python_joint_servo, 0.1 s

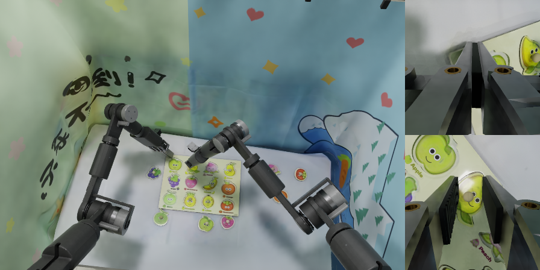R joints -35 106 49 -52 28 80 -7, 579 98 59, 26 29 -92, 77 -64 1, 22. L joints -131 -98 101 -64 -31 97 -4, 615 189 24, 0 -50 -86, -26 -84 48, 0. Camera -11 32 1316, 49 2 -87, 7 -100 1
right.servo_j([-0.619, 1.844, 0.853, -0.900, 0.482, 1.391, -0.130])
right.gripper.move(0.022)
left.servo_j([-2.295, -1.705, 1.758, -1.116, -0.540, 1.695, -0.077])
left.gripper.move(0.000)

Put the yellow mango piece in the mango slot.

right.servo_j([-0.623, 1.841, 0.854, -0.903, 0.486, 1.391, -0.130])
right.gripper.move(0.024)
